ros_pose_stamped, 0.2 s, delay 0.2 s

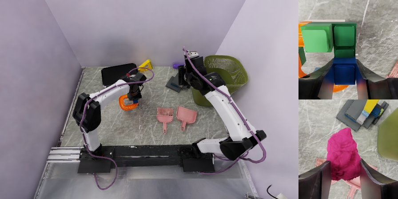R 337 -207 315, 80 -1 -60, 4 -100 8, 42. L 339 82 110, 42 7 -90, 22 -97 2, 32. Camera -122 7 858, 52 -3 -86, -2 -100 2
right_pose: {position: {x: 0.3375, y: -0.2068, z: 0.3155}, orientation: {x: 0.894, y: 0.035, z: 0.445, w: 0.025}}
right_gripper: {position: 0.0417}
left_pose: {position: {x: 0.3392, y: 0.0818, z: 0.1095}, orientation: {x: -0.969, y: -0.112, z: -0.218, w: 0.013}}
left_gripper: {position: 0.0319}

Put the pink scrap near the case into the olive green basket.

right_pose: {position: {x: 0.3428, y: -0.2596, z: 0.3801}, orientation: {x: 0.867, y: -0.036, z: 0.496, w: 0.031}}
right_gripper: {position: 0.0000}
left_pose: {position: {x: 0.3407, y: 0.0392, z: 0.0965}, orientation: {x: -0.976, y: -0.038, z: -0.216, w: 0.007}}
left_gripper: {position: 0.0000}
